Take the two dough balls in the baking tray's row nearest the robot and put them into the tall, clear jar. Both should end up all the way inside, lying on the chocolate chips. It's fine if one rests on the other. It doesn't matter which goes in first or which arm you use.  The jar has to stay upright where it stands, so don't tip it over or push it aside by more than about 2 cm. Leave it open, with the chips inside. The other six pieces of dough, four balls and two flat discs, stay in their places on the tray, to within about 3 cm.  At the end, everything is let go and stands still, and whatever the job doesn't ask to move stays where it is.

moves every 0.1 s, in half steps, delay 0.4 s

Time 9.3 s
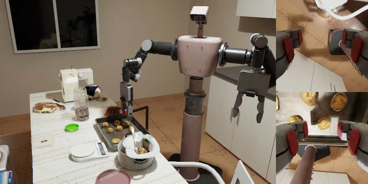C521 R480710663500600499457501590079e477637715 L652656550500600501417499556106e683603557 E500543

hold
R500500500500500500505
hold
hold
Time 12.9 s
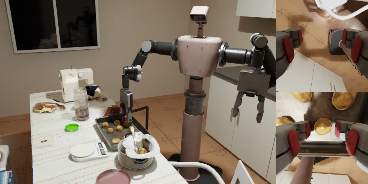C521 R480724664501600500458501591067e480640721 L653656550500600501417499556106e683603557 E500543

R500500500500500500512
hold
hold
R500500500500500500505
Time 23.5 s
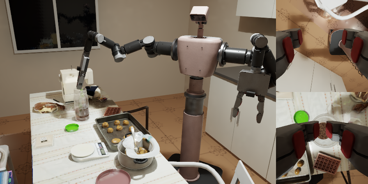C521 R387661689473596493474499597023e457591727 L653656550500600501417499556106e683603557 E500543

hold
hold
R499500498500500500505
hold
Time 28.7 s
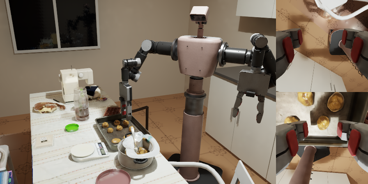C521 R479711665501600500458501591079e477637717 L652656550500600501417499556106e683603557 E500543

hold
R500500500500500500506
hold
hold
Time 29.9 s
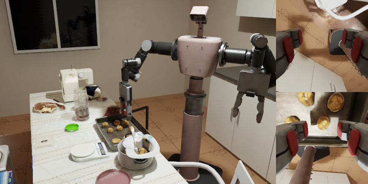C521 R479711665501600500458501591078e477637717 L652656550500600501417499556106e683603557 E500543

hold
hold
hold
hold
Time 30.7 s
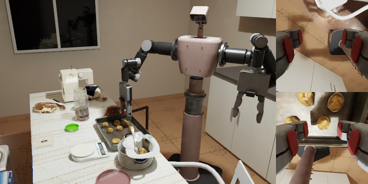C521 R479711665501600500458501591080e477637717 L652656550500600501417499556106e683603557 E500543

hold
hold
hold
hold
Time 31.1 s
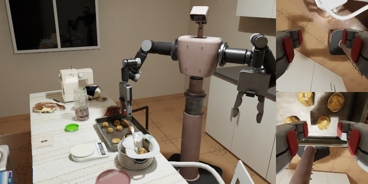C521 R479711665501600500458501591078e477637717 L652656550500600501417499556106e683603557 E500543

R500502500500500500505
hold
hold
R500500500500500500505
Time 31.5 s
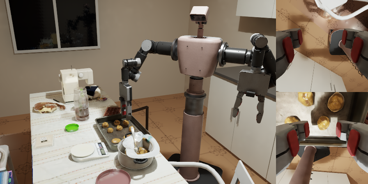C521 R479711665501600500458501591078e477637717 L652656550500600501417499556106e683603557 E500543

hold
hold
R500500500500500500506
hold
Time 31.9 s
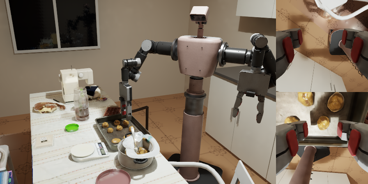C521 R479711665501600500458501591080e477637717 L652656550500600501417499556106e683603557 E500543

hold
R500500500500500500506
hold
hold
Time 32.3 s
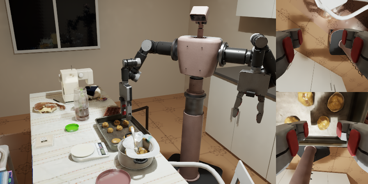C521 R479711665501600500458501591076e477637717 L652656550500600501417499556106e683603557 E500543

R500500500500500500507
hold
hold
R500500500500500500506
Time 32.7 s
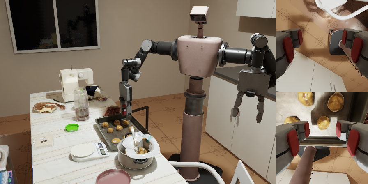C521 R479711665501600500458501591077e477637717 L652656550500600501417499556106e683603557 E500543

hold
hold
R500500500500500500505
hold
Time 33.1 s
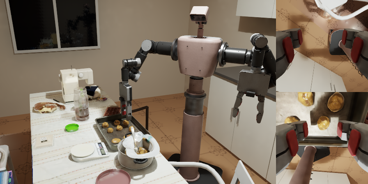C521 R479711665501600500458501591079e477637717 L652656550500600501417499556106e683603557 E500543

hold
R500500500500500500505
hold
hold
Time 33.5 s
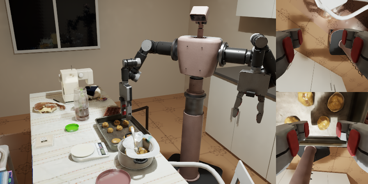C521 R479711665501600500458501591076e477637717 L652656550500600501417499556106e683603557 E500543

hold
hold
hold
hold
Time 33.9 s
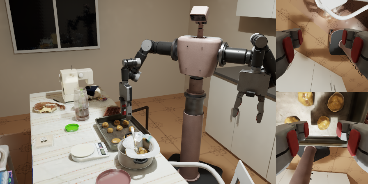C521 R479711665501600500458501591079e477637717 L652656550500600501417499556106e683603557 E500543

R498516504500500500488
R496534505500500500493
R497544507501500502518
R499546506
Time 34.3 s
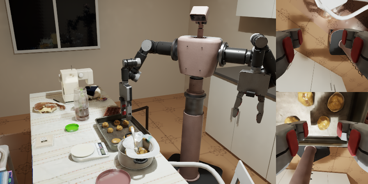C521 R479711665501600500458501591077e477637718 L652656550500600501417499556106e683603557 E500543

R500538504502500499506
R499532503
R499522503
R499516503500500500506
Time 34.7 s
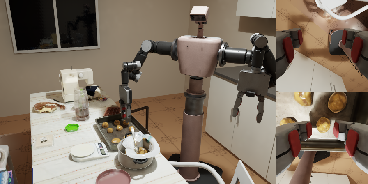C521 R478718665500600499458501591066e479639720 L652656550500600501417499556106e683603557 E500543

R500512500
R501508502
R501504502500500500460
R501502502500500500460
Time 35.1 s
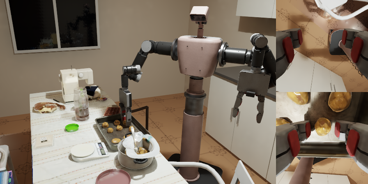C521 R478723665501600500458501591068e480640722 L652656550500600501417499556106e683603557 E500543

hold
hold
R500500500500500500496
R500500500500500500492
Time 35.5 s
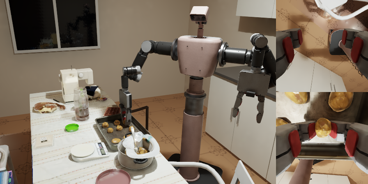C521 R478725665501600499458501591024e480641722 L652656550500600501417499556106e683603557 E500543

R500500500500500500506
hold
hold
hold
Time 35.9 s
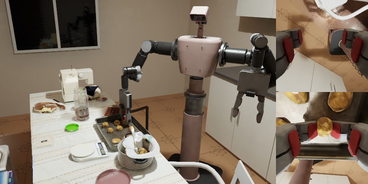C521 R478725665501600500458501591020e480641723 L652656550500600501417499556106e683603557 E500543

hold
hold
hold
hold
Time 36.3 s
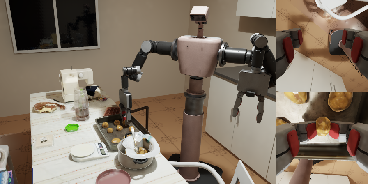C521 R478725665501600500458501591020e480641722 L652656550500600501417499556106e683603557 E500543

R500486500
R500472500
R499454498
R499440498
R498448497e499494477
R500462496e503498479
R502480496
R501494497
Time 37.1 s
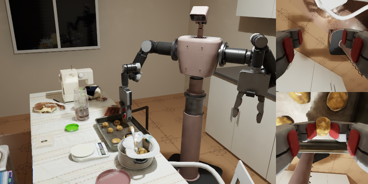C521 R478718666501600500457500590020e479639721 L652656550500600501417499556106e683603557 E500543

hold
hold
R492478503
R486454504
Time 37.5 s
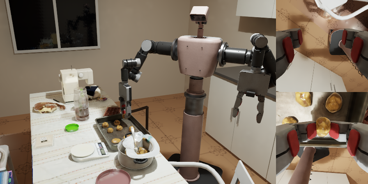C521 R478711666500600500457500590020e478638717 L652656550500600501417499556106e683603557 E500543

R470434505498502504500
R456426509497504507500
R434424516497506507500
R417422519497506507500
R409422524496506509500
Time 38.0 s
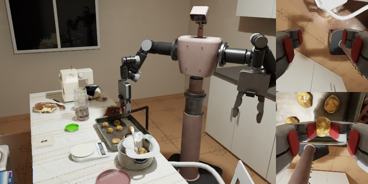C521 R476705667500600500457500591020e476636716 L652656550500600501417499556106e683603557 E500543

R407424526496508509500
R407426526496508509500
R407426526496508509500
R408426527498508508500
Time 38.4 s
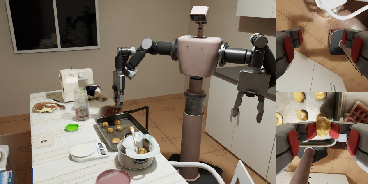C521 R462689670495600498461500592020e470627715 L653656550500600501417499556106e683603557 E500543

R408426527497506507500
R408428527495506508500
R407428528496508509500
R402436529496508509500
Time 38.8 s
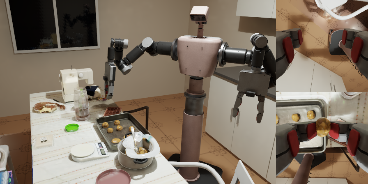C521 R442673676489599497465499594020e463615719 L653656550500600501417499556106e683603557 E500543

R397444532496508509500
R392464535498508508500
R389478535498508508500
R401496534497508507500
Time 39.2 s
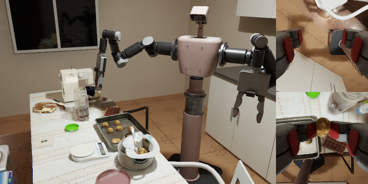C521 R422659681483598495469500595020e458601723 L653656550500600501417499556106e683603557 E500543

R412510530498506504500
R442530520
R468542513
R488538507
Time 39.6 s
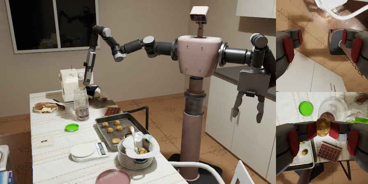C521 R400652688476597494474500596020e457590726 L652656550500600501417499556106e683603557 E500543

R498526504
R500514500
R501504502
hold
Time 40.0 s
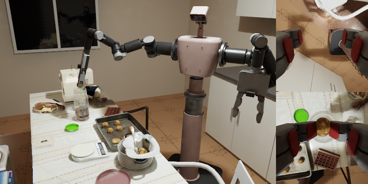C521 R388658691475597494476500597020e457589727 L652656550500600501417499556106e683603557 E500543

hold
hold
hold
R500500500500500500540
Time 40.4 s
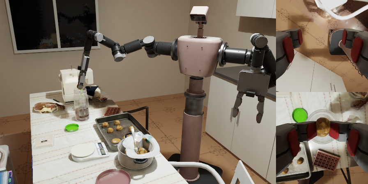C521 R388661692475597494476500597020e457590728 L652656550500600501417499556106e683603557 E500543

R500498500500500500540
R500498500500500500514
R500498500
R503482498500500500524
R505468497500500500524
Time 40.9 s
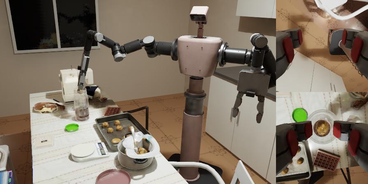C521 R388661692475597494476500597053e457590728 L652656550500600501417499556106e683603557 E500543

R527466483500500500506
R551472472
R573486458501496497500
R589498450502494496506
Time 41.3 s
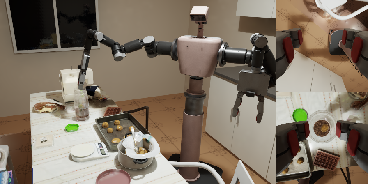C521 R389658692475597494476500597077e457589727 L652656550500600501417499556106e683603557 E500543

R602508444501494494500e503528479
R610516442502492492500e505530471
R608528443505492492506
R607538441503492493500
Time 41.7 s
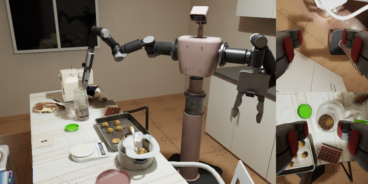C521 R401653686476597495476500597079e457591725 L652656550500600501417499556106e682603557 E500543

R605550445503492493500
R600558448502492492506
R600562448502492492500
R600564448503492493500
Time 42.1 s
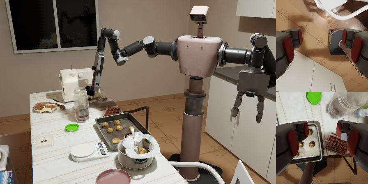C521 R424658674482598495472499596076e459598718 L652656550500600501417499556106e682603557 E500543

R600564448505492492505
R598562449504492491500
R598562449502492492500
R601564450503492493505
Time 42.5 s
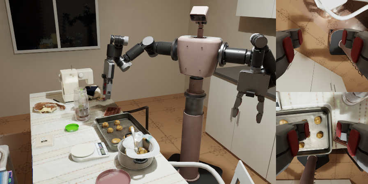C521 R445670663487599496468500595078e463609709 L652656550500600501417499556106e682603557 E500543

R601564450505492492500
R600562448504494491500
R583568459502494492500
R568576469501494494500
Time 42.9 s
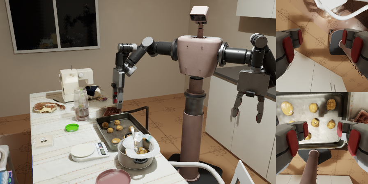C521 R466683652493600498463499593078e470618700 L652656550500600501417499556106e682603557 E500543

R541574483
R522568491
R508552497
R504538502
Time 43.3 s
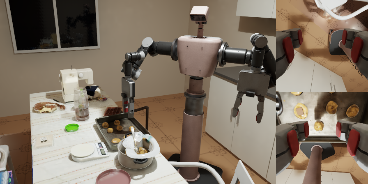C521 R485697642499600499459501591077e479626694 L652656550500600501417499556106e682603557 E500543

R501518502
R500506500
hold
hold
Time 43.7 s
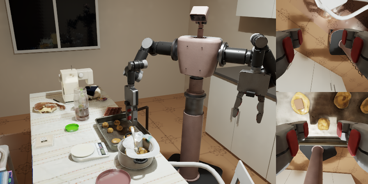C521 R490710640500600499458501591080e482631695 L652656550500600501417499556106e683603557 E500543

hold
hold
hold
hold
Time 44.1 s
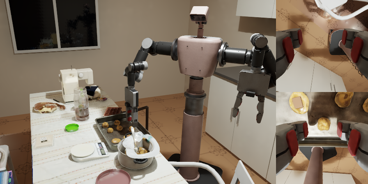C521 R490711640500600499458501591078e483632695 L652656550500600501417499556106e683603557 E500543

R500500500500500500505
hold
hold
R498500501500500500505
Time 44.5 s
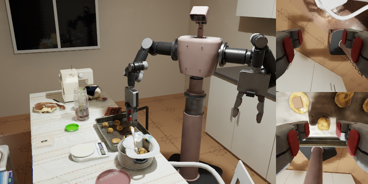C521 R490712640500600500458500591077e483632695 L652656550500600501417499556106e683603557 E500543

hold
hold
R500500500500500500506
hold
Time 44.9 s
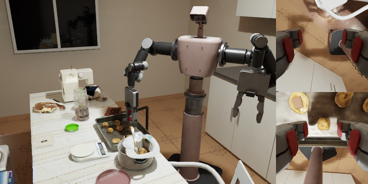C521 R490712640500600500458500591080e483632695 L652656550500600501417499556106e683603557 E500543

hold
R500500500500500500506
hold
hold
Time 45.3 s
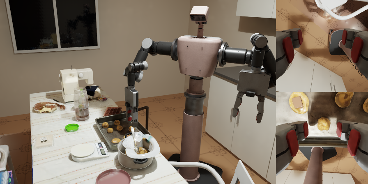C521 R490712640500600500458500591077e483632695 L652656550500600501417499556106e683603557 E500543

R500500500502500499507
hold
hold
R500500500500500500506
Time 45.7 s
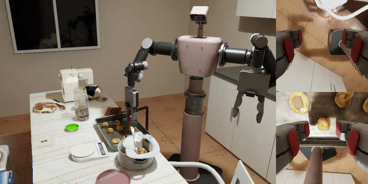C521 R490712640500600500458500591077e483632695 L652656550500600501417499556106e683603557 E500543

hold
hold
R500500500500500500506
hold
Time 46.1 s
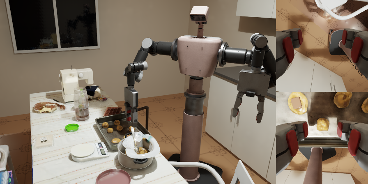C521 R489712640500600500458500591080e482631695 L652656550500600501417499556106e683603557 E500543

hold
R500500500500500500507
hold
hold
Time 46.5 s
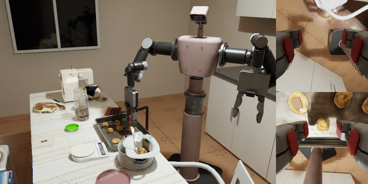C521 R489712640500600500458500591076e482631695 L652656550500600501417499556106e683603557 E500543

R502500499500500500506
hold
hold
R498500501500500500506
